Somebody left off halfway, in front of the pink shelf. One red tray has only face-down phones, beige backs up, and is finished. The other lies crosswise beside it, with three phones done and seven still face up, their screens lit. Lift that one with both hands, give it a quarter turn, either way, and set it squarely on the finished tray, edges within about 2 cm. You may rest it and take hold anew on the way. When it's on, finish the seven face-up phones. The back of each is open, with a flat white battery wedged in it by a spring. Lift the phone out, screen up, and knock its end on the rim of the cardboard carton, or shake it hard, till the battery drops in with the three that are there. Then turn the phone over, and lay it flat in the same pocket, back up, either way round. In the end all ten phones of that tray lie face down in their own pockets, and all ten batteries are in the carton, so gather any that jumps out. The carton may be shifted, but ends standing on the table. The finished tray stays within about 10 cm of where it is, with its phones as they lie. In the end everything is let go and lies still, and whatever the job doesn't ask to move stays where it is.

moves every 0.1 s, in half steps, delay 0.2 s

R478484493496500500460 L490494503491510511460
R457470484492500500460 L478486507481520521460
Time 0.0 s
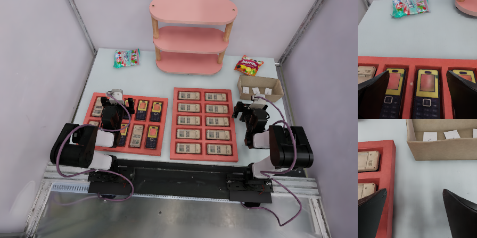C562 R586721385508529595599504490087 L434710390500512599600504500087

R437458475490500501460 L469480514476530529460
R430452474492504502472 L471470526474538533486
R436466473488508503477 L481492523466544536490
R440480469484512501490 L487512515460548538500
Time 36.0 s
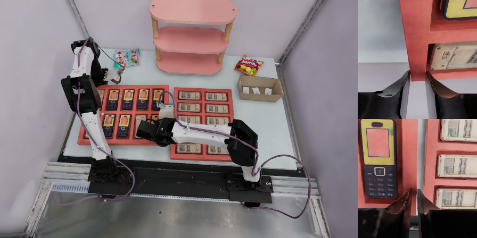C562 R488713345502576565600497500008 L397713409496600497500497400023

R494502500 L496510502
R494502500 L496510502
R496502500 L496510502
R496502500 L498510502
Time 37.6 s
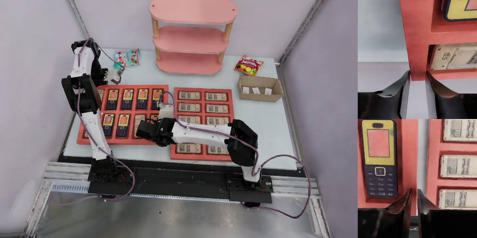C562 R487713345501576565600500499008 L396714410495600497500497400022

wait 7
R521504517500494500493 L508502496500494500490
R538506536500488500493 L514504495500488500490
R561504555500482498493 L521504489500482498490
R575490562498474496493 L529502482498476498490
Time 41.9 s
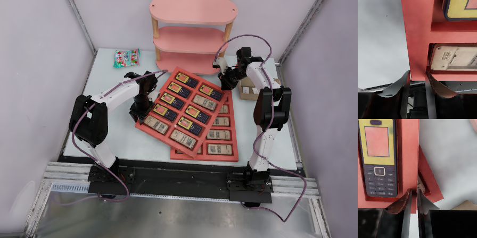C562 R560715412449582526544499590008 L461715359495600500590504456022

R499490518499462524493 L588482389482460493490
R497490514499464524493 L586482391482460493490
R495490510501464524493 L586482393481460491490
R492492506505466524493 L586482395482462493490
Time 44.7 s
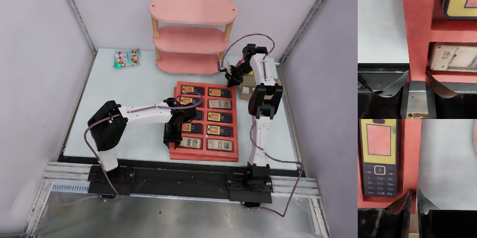C562 R568721419443582507504494600008 L496722333498600498600502493022

R476518505499498520493 L507504478490490501490
R476518503499498514493 L505504480490490501490
R476518503499498512493 L505504480490490501490
R476518503499498510493 L505504480490490501490
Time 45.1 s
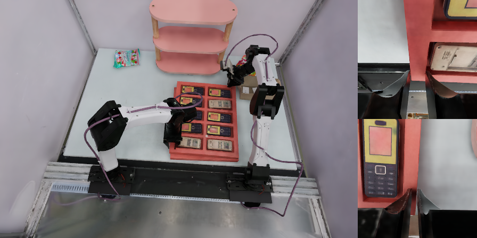C562 R568721419438578507505495600008 L496722333498600498600502494022

R476518503499498510493 L505504480490490501490
R476518503499498510493 L505504480490490501490
R476518503499498510493 L505504480490490501490
R476518503499498510493 L507504480490490501490
R476518503499498510493 L505504480490490501490
R476518503499498510493 L505504480490490501490
R476518503499498510493 L505504480490490501490
R486506501500498506493 L505494488490492499490
R494494500502498502493 L504486494490494497490
R494484498504498502493 L506476494490494497490
R494474500506498502493 L505466490490494497490
R488472503508496502493 L507464486490492497490
R482470503510494501493 L505462484492492496490
R478470501510494501493 L503464480494492496490
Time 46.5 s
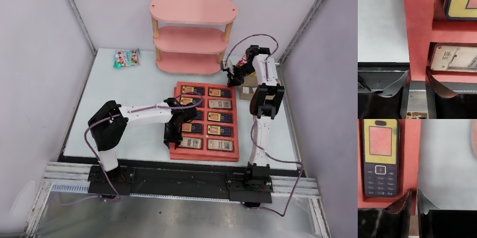C562 R568721419437578507504495600008 L497721332498600496600502495022

R472470502510492501493 L501464478496490498490
R468462500510492501493 L499456476496490498490
R466454496510492503493 L495448476496490498490
R464462496508492504493 L491456476494492500490
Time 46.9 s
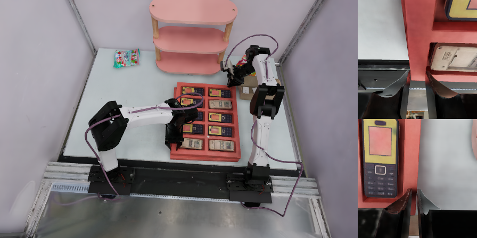C562 R568721419437578506502494600008 L499721331499600496600501498023

R462468498508492504493 L489464479494494500490
R462476498506494504493 L485470481494494500490
R462482498504494504493 L483478481494496500490
R462488498504494504493 L481484483494496500490
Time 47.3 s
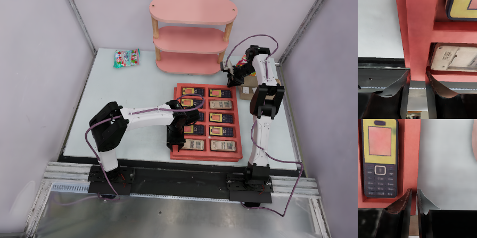C562 R568721419437578506501493600008 L500721329500600496600500501023

R462494496502494504493 L481490483494496500490
R462496496500494504493 L479488485494498500490
R462502496498494504493 L479494485496498502490
R462506496498496506493 L479500485496498504490
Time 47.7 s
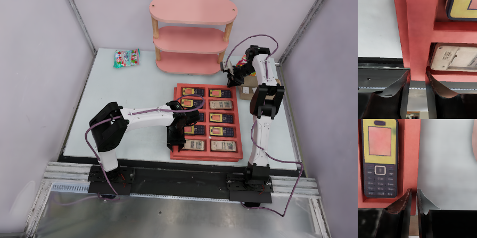C562 R568721419437578506500493600008 L500722329500600497600500501023

R462510498498496506493 L479504485496498504490
R462514498498494508493 L481506483496498506490
R462514496498494508493 L481506483494498506490
R462514496498494508493 L479506483494498506490
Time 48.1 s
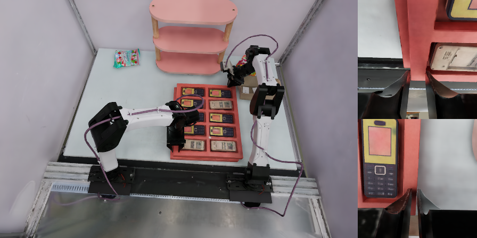C562 R568721419437578506500493600008 L500722329501600497600499502023

R462514496498494508493 L479506485494498506490
R462514496498496508493 L479506483494498506490
R462514496498494508493 L481506483494498506490
R462514496496494508493 L481506483494498506490
R462514496496494508493 L481506485494500506490
R462514496496494508493 L479506485494500506490
R462514498498494508493 L479506485494500506490
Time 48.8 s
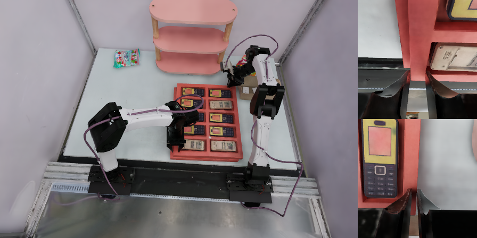C562 R568721419437578506500493600008 L500722329502600497600499502023

R462514500498494508493 L481506485494500506490
R462514500498494508493 L481506485494500506490
R462514498498494508493 L481506485494500508490
R462514498498496508493 L481506485494500506490
R464496496498496508493 L479496485494500506490
R466476492496494508493 L479484485494500506490
R466460492496494508493 L479472485494500508490
R468442492498496508493 L479462483494500508490
R469434488502496508493 L477456485494500506490
R471428488504496508493 L477450485494500506490
R475428487504498508493 L475452487494502506490
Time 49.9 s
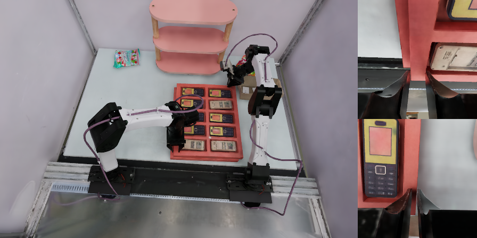C562 R568721419437578503499495600008 L500721329501600497600499504023

R475430485504498508493 L473454489494504506490
R477436483502500508493 L473456487494504506490
R477440483502500508493 L473458487494504506490
R477450483502500508493 L475462487494504506490
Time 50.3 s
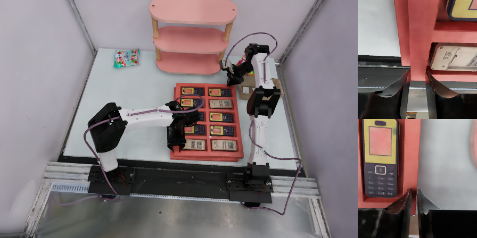C562 R568720419437578503498494600008 L501721329501600498600499504023

R477460483502500508493 L475466487494504506490
R479470485502500506493 L475476489494504506490
R500500500500500500493 L500500500500500500490
R500500500
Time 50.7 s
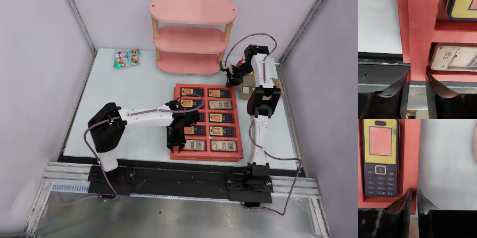C562 R567721419436577502498496600008 L500720328500600496600500504023

hold
hold
L496500502
L496500502
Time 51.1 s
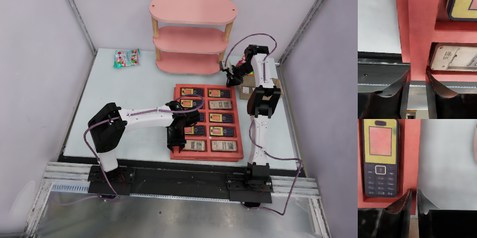C562 R567721418436577502498496600008 L501720328501600496600500505023

R488482503502500506493 L496498498498502498490
R478466503507500512493 L496498494496502496490
R464448502509500518493 L487490491494502496490
R450430501513500523493 L479484487492502494490
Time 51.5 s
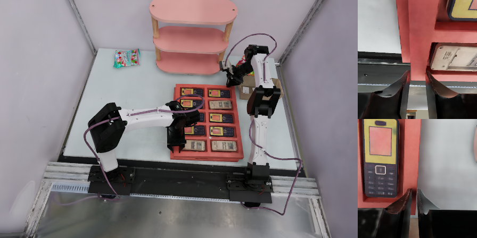C562 R567721418436577502498496600008 L501720328501600496600499505023

R446430501513500521493 L473480489494502496490
R442430499511500521493 L467478490494502496490
R446430501511500519493 L470478492496502498490
R454432500511500519493 L476482493
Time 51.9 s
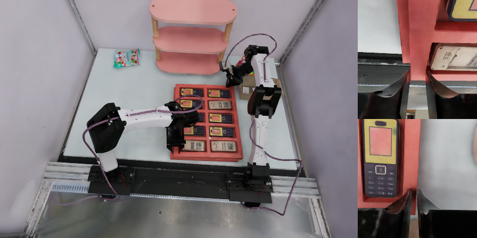C562 R566721418435576502498495600008 L500720327502600495600498505023

R466448498507500514493 L478492497
R476462497505502510493 L480500499498504502490
R480472495502502506493 L478506501
R484480495502502504493 L480506501500504504490
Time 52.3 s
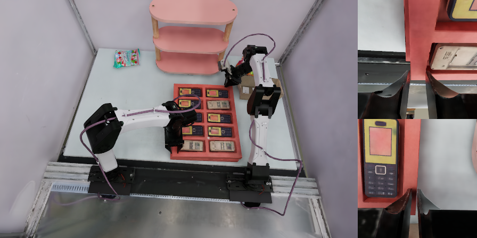C562 R564721418434575502497495600008 L499720327503600495600497506023

R486486495500502502493 L480508501500504504490
R490492495 L480508503502504504490
R492496494498502498493 L480508503502504506490
R494500492 L480510505502504506490
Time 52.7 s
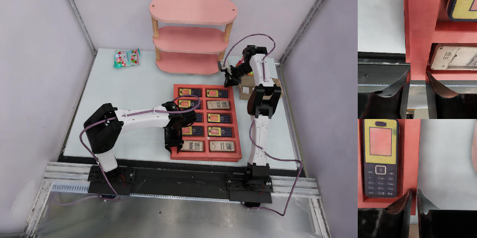C562 R564721418434575503498494600008 L498721327503600495600497506023

R498506492498502496493 L480508505502504506490
R500510492496502494493 L480510507502504506490
R500510492496502494493 L480510507502504506490
R500510492496502494493 L480508507502504506490
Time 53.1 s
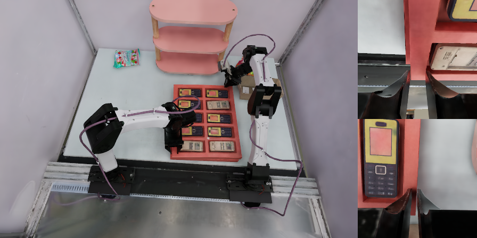C562 R564721418434575503498494600008 L498721327503600495600497506023

R500510492496502494493 L480508507502504506490
R500510492496502494493 L480508505502504506490
R500510492496502494493 L480508507502504506490
R500510492496502494493 L480508505502504506490
R500510492496502494493 L480508505502504506490
R500510492494502494493 L480508505502504506490
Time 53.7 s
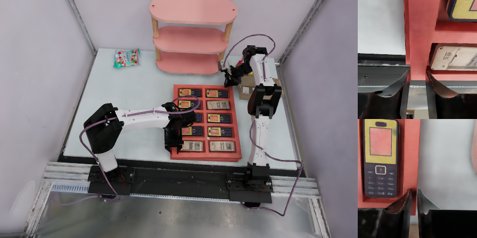C562 R564721418434575504498493600008 L498722327504600495600497506023

R500510492494502494493 L480508505502504508490
R500510492494500494493 L482508505502504508490
R500510492494500494493 L482506505505502510490
R500508494494500494493 L482506505504502508490
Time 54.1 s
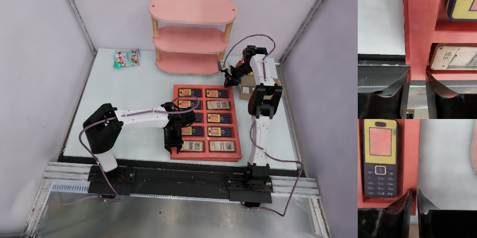C562 R564721418435576504498493600008 L498722327505600494600496506023

R500508492494500494493 L482506505502502508490
R500508492494500494493 L482506505502502508490
R500508492 L482506505503502510490
R502508494 L482506505503502510490
R500508494 L482506505503502510490
R500508494 L482506505503502510490
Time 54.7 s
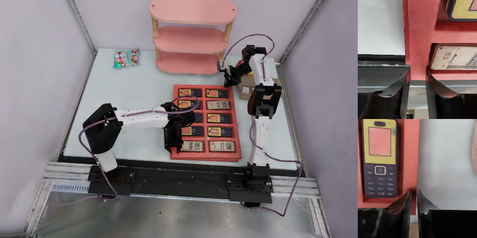C562 R564721418437577504498494600008 L498722327505600494600495505023

R502508494 L482506505503502510490
R500508494 L482506505503502510490
R500508494496500502514 L482506505503502510514
R500508494496500502509 L482506505503502510508
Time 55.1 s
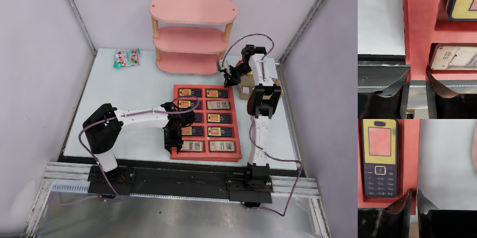C562 R564721418437577503498494600008 L498722327505600494600495505023

R500508494496500502508 L482506505503502510507
R501510490494502502500 L490506501502502506500
R501510490494502502500 L492506500502502506500
R501510490494502502500 L490506501502502506500
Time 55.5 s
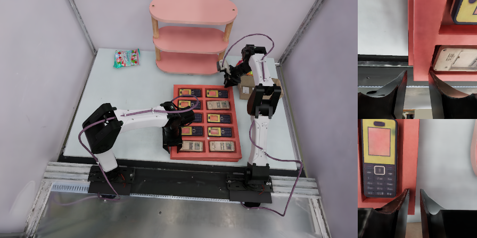C562 R564721419437577504497493600016 L497722328504600495600496505031

R502486494500502502500 L494482502508502498500
R502462496506502502500 L498458504511502489500
R501436484506502502500 L498414504511502489500
R498414472 L500374496506502492500
R478406463506504500540 L483384483497504476540
R460394468514506497540 L463412478492506460540
R441396479522506497540 L433442478487506453540
